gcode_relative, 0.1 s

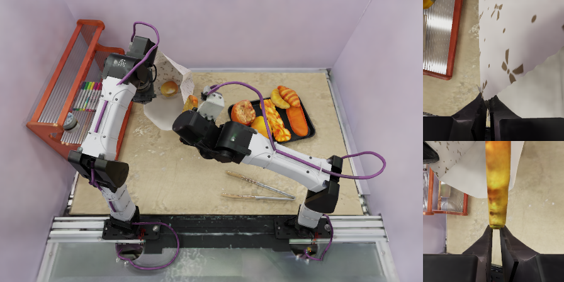R 237 96 314, 78 31 -54, 0 -87 -50, 8. L 363 243 294, 49 20 -85, 17 -98 -13, 4. Camera -155 24 977, 47 -1 -88, -1 -100 0

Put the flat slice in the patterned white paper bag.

T1 G91 G1 X0.2 Y7.8 Z-0.9 A0.0 B0.5 C-0.3 S0.0
T2 G91 G1 X0.0 Y0.0 Z0.0 A0.0 B0.0 C0.0 S0.0
